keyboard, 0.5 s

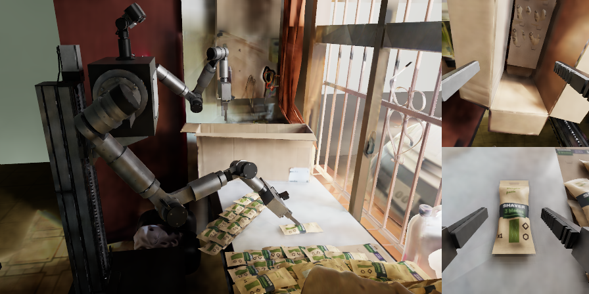R 269 655 1030, 70 71 12, 17 0 -99, 66. L 17 405 1569, 1 100 -1, 13 -1 -99, 92. Camera 717, 0 34 94, 100 0 0

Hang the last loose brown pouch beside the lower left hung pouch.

R> d4 f42 s2
